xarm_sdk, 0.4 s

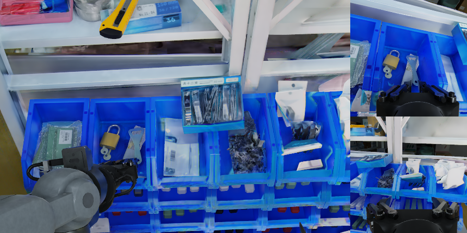R 531 -224 84, 95 12 -27, 13 -99 3, 89. L 697 120 35, 67 -28 -69, -8 -95 31, 16. Camera 138 56 968, 58 -2 -81, -4 -100 0
right.set_servo_cartesian([531.0, -223.9, 83.9, 172.9, -74.0, 14.5])
right.set_gripper_position(850)
left.set_servo_cartesian([697.0, 119.6, 34.9, 155.4, -41.1, 12.0])
left.set_gripper_position(151)

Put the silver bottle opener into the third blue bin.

left.set_servo_cartesian([703.0, 112.7, 27.6, 148.1, -39.0, 18.0])
left.set_gripper_position(164)
